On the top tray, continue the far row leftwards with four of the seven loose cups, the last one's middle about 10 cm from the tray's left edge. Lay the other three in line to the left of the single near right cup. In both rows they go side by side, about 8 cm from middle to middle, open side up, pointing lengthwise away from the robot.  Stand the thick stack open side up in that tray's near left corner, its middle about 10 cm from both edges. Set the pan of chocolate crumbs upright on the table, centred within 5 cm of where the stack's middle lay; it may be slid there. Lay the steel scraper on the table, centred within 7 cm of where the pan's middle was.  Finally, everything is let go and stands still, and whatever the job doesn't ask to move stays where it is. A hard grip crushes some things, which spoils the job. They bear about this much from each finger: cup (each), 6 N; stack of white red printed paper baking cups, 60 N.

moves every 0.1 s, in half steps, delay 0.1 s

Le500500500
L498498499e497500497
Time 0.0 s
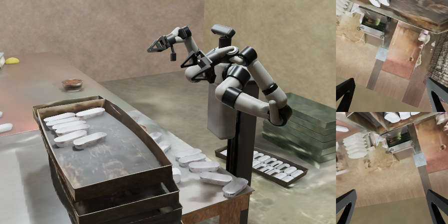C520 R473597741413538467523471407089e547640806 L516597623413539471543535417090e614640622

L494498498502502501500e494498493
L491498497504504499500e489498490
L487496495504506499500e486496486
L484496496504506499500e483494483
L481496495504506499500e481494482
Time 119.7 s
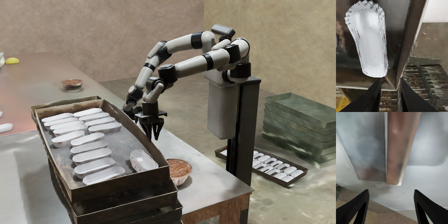C520 R444708761506590544400506501057e492602768 L486645564508599488587499549023e558577619

R505500510
R507502509
R507502509
R505502510
R504502508
R503502503
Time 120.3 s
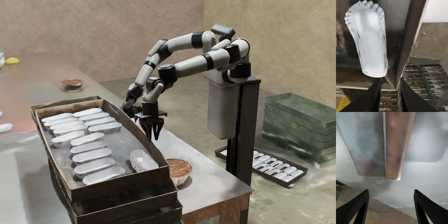C520 R444706762506590544400505502057e493600769 L486645564508599488587499549023e558577619

hold
hold
hold
hold
hold
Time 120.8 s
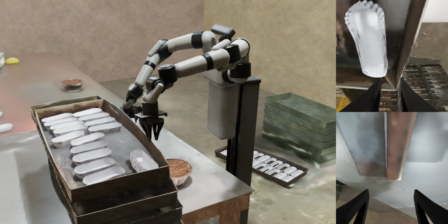C520 R444706762506590544400506502057e493600769 L486645564508599488587499549023e558577619

hold
hold
hold
hold
hold
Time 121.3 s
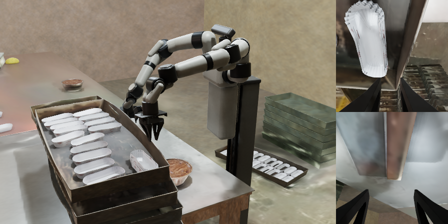C520 R444706762506590544400506502057e493600769 L486645564508599488587499549023e558577619

hold
hold
hold
hold
hold
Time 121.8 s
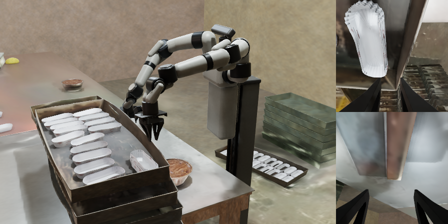C520 R444706762506590544400506502057e493600769 L486645564508599488587499549023e558577619

done
